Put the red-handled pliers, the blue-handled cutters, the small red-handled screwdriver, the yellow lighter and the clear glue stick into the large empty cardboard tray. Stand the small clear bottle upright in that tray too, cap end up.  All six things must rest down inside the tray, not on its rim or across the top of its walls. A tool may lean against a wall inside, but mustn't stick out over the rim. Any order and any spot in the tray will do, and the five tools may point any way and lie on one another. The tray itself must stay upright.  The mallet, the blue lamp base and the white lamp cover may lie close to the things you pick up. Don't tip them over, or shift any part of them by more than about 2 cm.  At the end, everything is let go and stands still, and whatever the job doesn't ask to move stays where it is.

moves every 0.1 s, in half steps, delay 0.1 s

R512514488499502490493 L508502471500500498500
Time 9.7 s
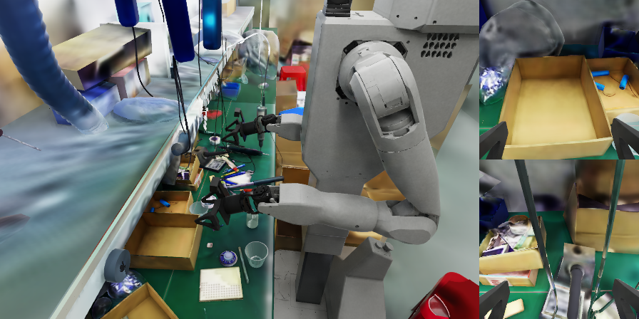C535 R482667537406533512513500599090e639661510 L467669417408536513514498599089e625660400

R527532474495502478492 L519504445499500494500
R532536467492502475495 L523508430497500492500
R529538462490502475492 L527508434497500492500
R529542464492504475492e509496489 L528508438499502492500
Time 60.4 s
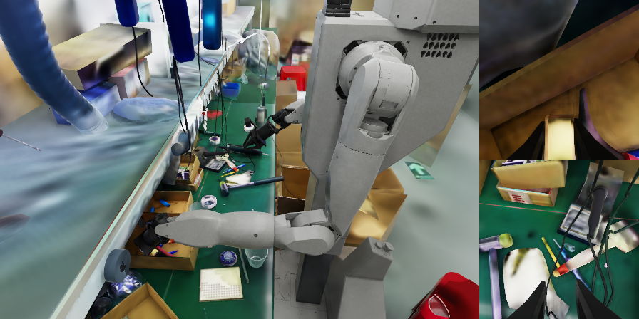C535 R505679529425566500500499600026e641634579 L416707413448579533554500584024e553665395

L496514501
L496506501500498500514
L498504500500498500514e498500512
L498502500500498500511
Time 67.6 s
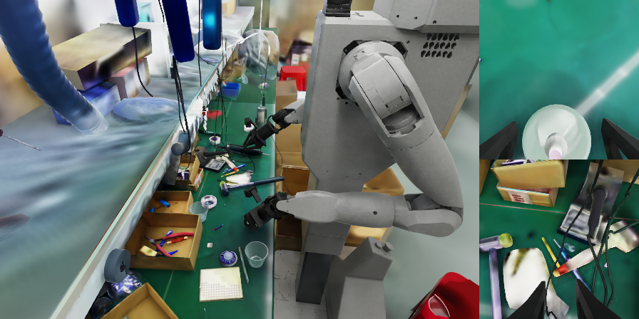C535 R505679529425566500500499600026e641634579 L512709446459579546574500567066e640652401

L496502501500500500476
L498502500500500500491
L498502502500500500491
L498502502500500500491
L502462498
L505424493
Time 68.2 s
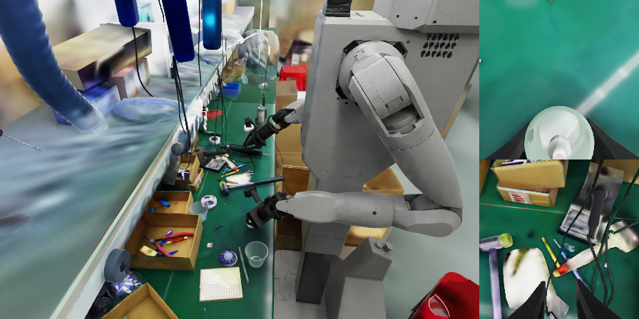C535 R505679529425566500500499600026e641634579 L512709446459579545574500567045e640652400

L507416491
L505432491
L505470495
L506492497
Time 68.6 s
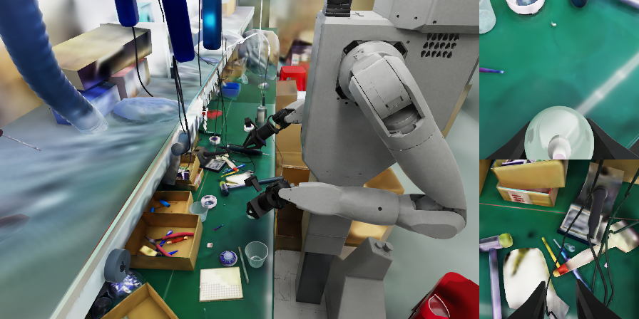C535 R505679529425566500500499600026e641634579 L512695445458579546574500567045e641651398

L504498499
L504500499
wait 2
L475490493
L448480487
L423468483
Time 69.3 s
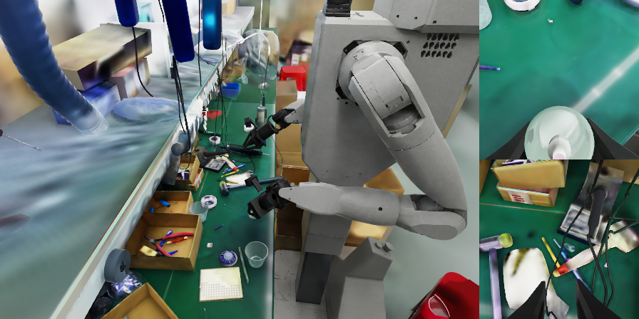C535 R505679529425566500500499600026e641634579 L512695445461580546575498567045e639652397

L412466478e423544511
L419472483e422542521
L422474489
L422476493
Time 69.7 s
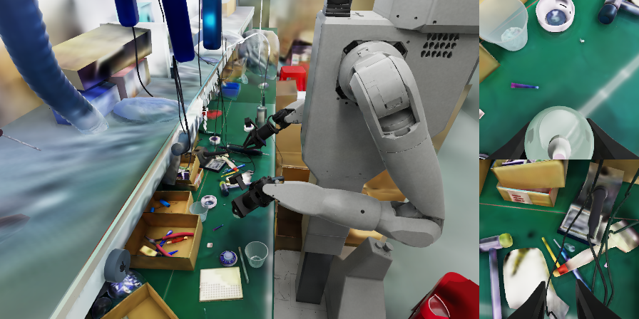C535 R505679529425566500500499600026e641634579 L497689440459580545575500567045e625660397

L418478491e416532520
L417480485e417530528
L415482488498498502490
L419484495
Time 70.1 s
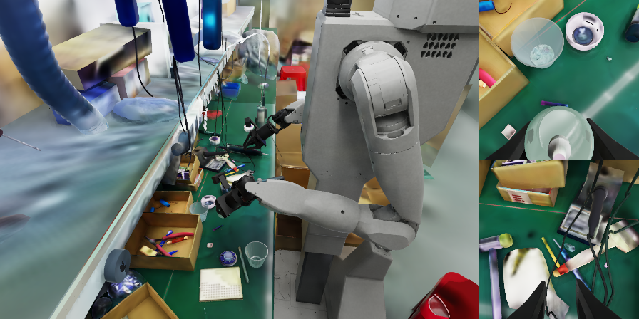C535 R505679529425566500500499600026e641634579 L483686438459580545574501567045e610665400

L420488491e419518526
L417492487501502504490e420516537
L416494492
L421496499
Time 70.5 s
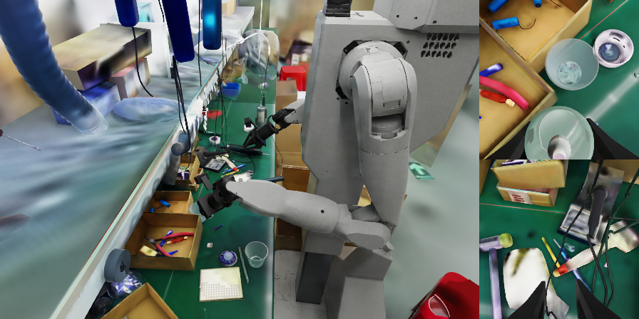C535 R505679529425566500500499600026e641634579 L469686435460580544575501566044e595669403

L421496495
L418498491e421504525
L420498489e422500531
L418498491
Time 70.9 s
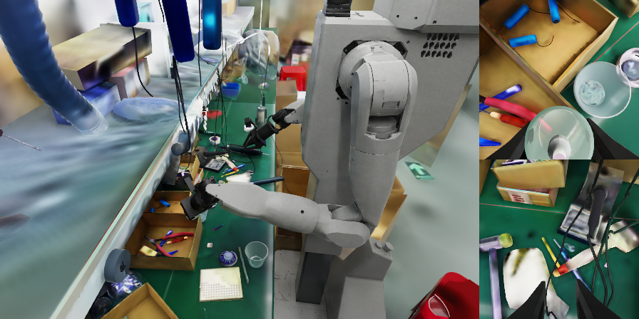C535 R505679529425566500500499600026e641634579 L455687434460580545575501566044e581670405

L419498501502502502490
L421502497
L420500493
L420500489e423488515
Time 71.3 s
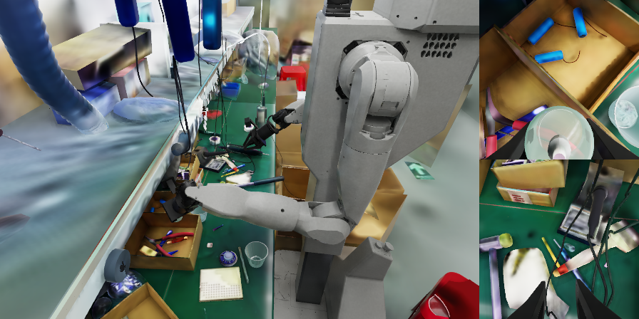C535 R505679529425566500500499600026e641634579 L441688434461580546576500565044e567669409

L419500487502500502490e425486515
L426514492
L433532499
L446536504502502502490
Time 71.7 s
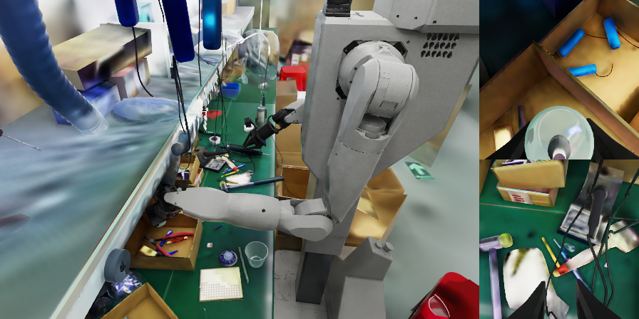C535 R505679529425566500500499600026e641634579 L426691431460579546576501565044e555667410

L477542507
L497540506
L507538507
L510534511
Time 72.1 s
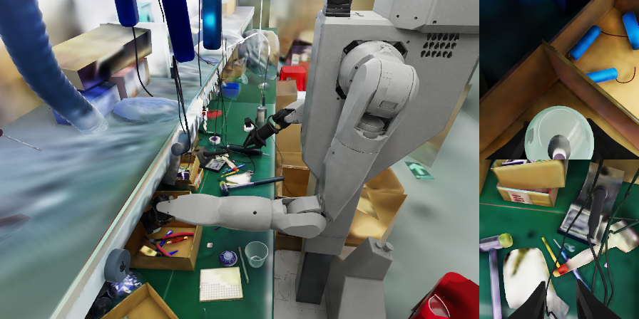C535 R505679529425566500500499600026e641634579 L422699431460579546577501564044e551665411

L509530507e509502489
L506522503e508502483
L506518499
L499516494
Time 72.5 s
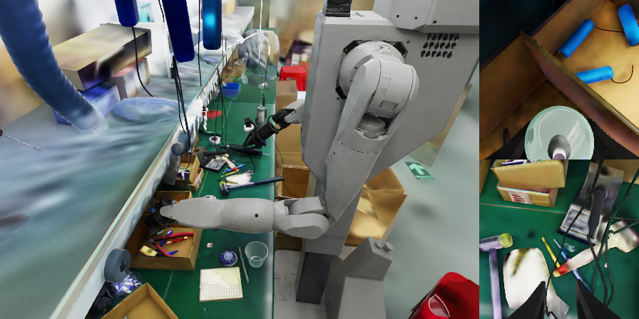C535 R505679529425566500500499600026e641634579 L424704434460578548577500564044e553666411

L497514496
L500514498
L498512500
L498508500500500500520e498500488
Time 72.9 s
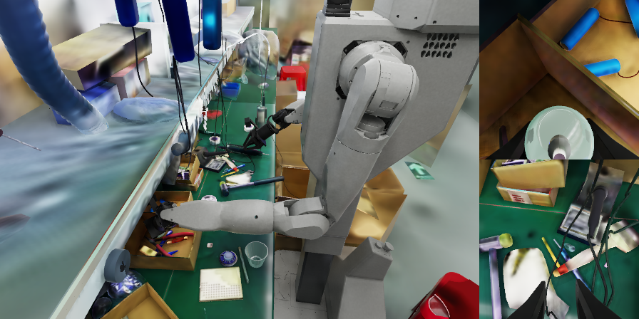C535 R505679529425566500500499600026e641634579 L424707433460579547577501564045e554666410

L498504498500500500520e498500486
L499500496500500500516
L499500494
hold
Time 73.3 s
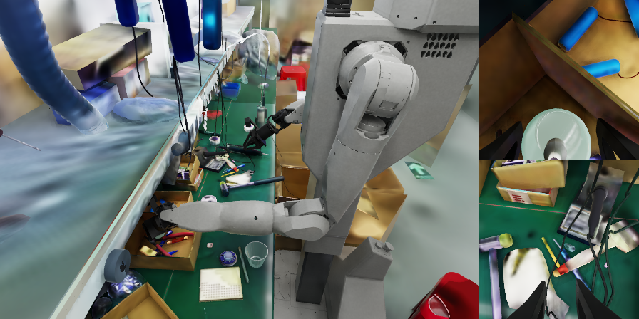C535 R505679529425566500500499600026e641634579 L424708434461579548578501563063e553666409

hold
hold
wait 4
L507456489502502500500
L515410480504504501500
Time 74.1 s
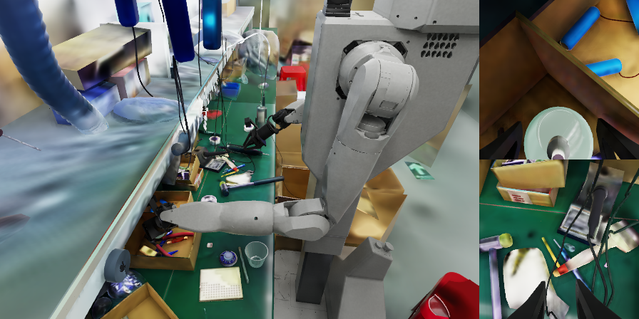C535 R505679529425566500500499600026e641634579 L424708433461579548577499564063e554666408

L529394464503508504500
L538406456501514504500
L554450454498520502494
L564484453496522501494
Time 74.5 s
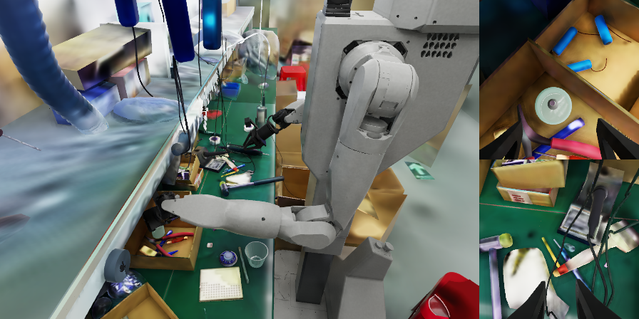C535 R505679529425566500500499600026e641634579 L430689427464577553582499558063e557667400

L565502457496522499500
L567504460498522498494
L565500461498520500494
L563500461496520501500
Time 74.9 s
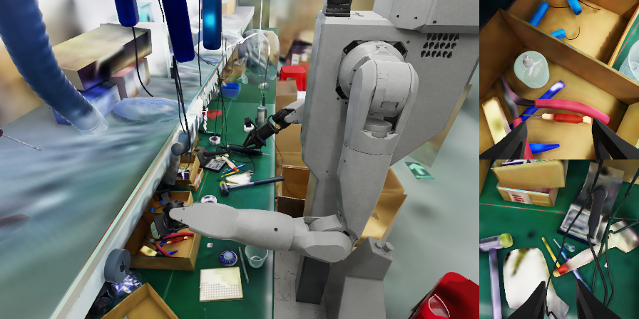C535 R505679529425566500500499600026e641634579 L443689419473578557589499545054e564667388

L567506462496516501494e551490428
L568506464498514500494e556488427
L567508458496512501500
L568514464498506500492
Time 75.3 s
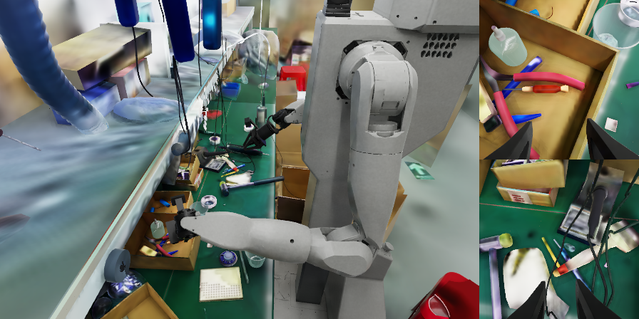C535 R505679529425566500500499600026e641634579 L455689412478578558593500536046e574665377

L571514470502502502492
L571516474502500500495e578486463
L573522474500500498495e577482461
L574522469498502498495
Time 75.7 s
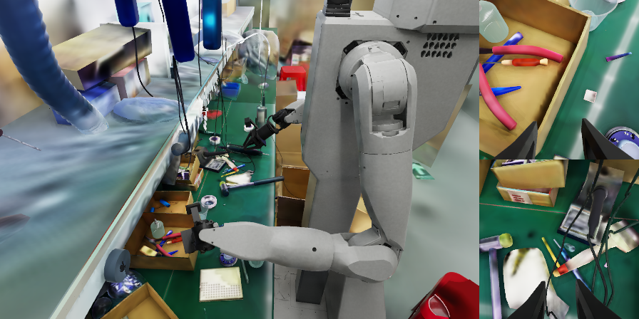C535 R505679529425566500500499600026e641634579 L465691406477577559594501535038e585664372

L568520468
L567522474
L570524478
L568524478500504498500e566478481
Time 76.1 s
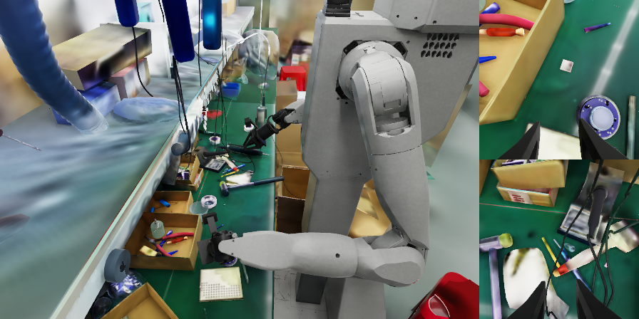C535 R505679528425566500500499600026e641634579 L480695398478578558594501534033e600661367

L569526474500504498493e563474477
L569526472498504498493
L563522471
L542516486
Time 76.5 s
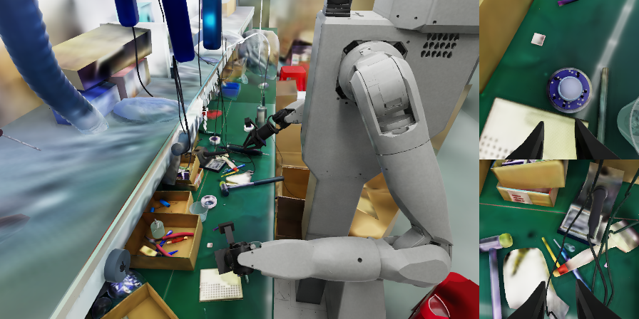C535 R505679528425566500500499600026e641634579 L492699393479579558594501533026e611657365

L533512491500504498500
L527510492
L527508490
L529510490
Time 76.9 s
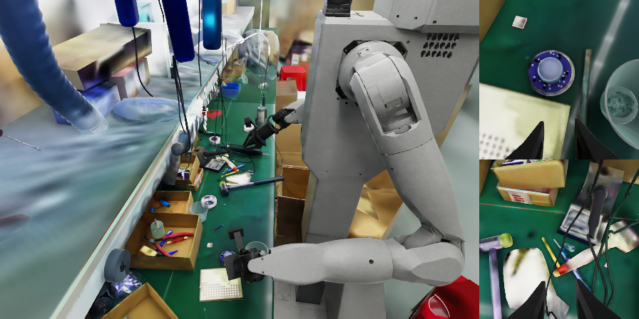C535 R505679528425566500500499600026e641634579 L499702390481579558595500531026e617654364

L522508495
L518506498
L514504498
L514504496
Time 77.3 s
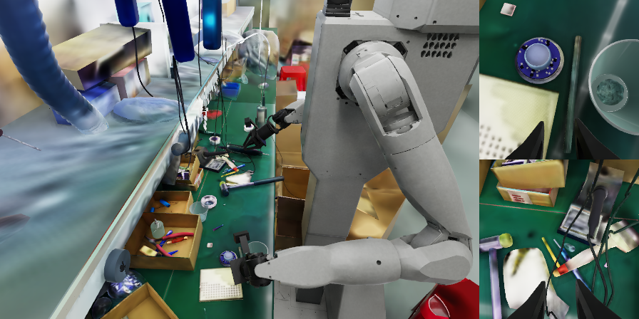C535 R505679528425566500500499600026e641634579 L503704388481579558595500531026e621652364

L514504498
L512504498500502500500
L508502501e505494493
hold
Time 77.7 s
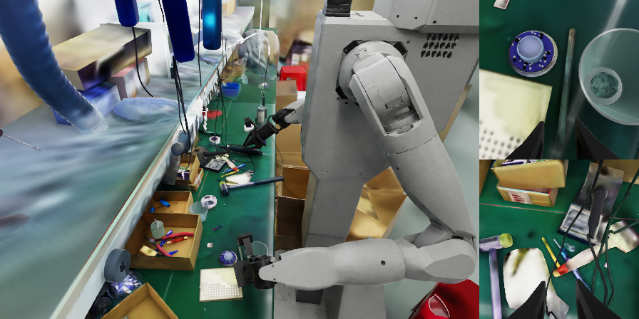C535 R505679528425566500500499600026e641634579 L505704388481579558595500531026e623652364

hold
hold
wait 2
L504524501
L508550503
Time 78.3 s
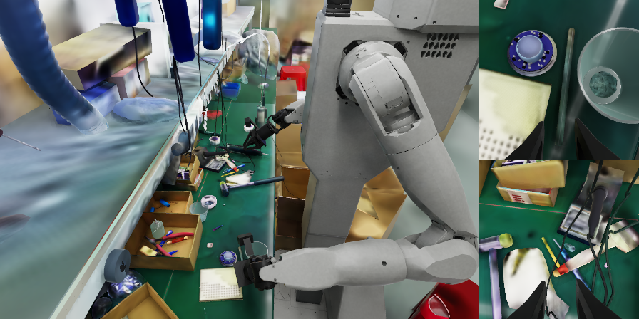C535 R505679528425566500500499600026e641634579 L505704387481579558595500531026e623651363

L507550507
L505540505
L499520504
L494510503
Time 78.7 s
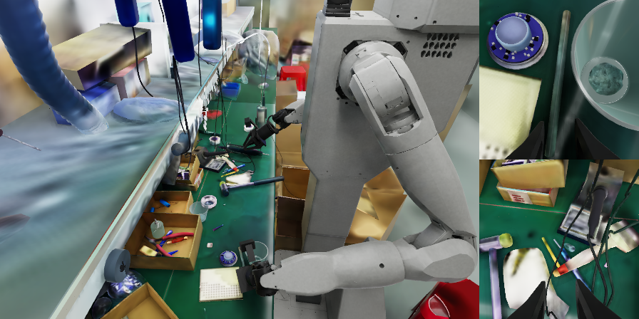C535 R505679528425566500500499600026e641634579 L507712388482579558595499530026e623652364

L496508503
L496508503
L498506502500500500473
L498504502500500500473
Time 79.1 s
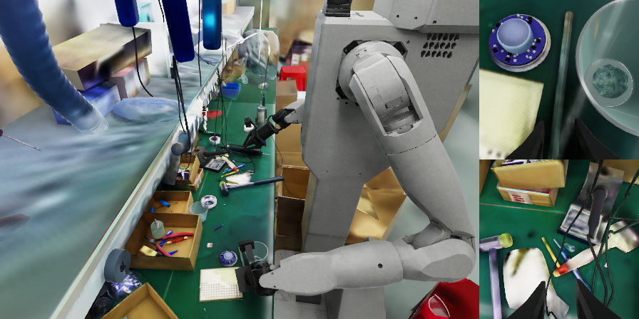C535 R505679528425566500500499600026e641634579 L506713389481579559595500530019e623652365

L498502502500500500487
L498502502500500500493
L498502502500500500493
L498502500500500500493
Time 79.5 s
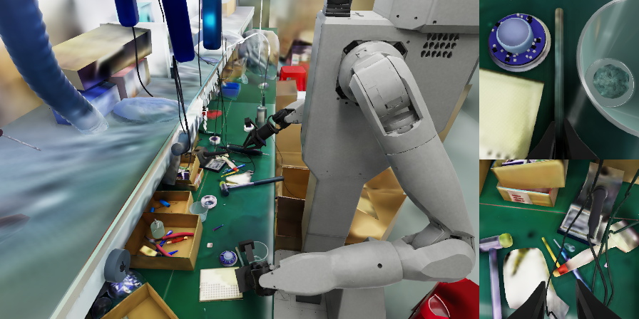C535 R505679528425566500500499600026e641634579 L506713389481579558595500530007e622652365

L494480499502510500493
L488458498504520501493
L458428500502514502493
L432410502497504505493
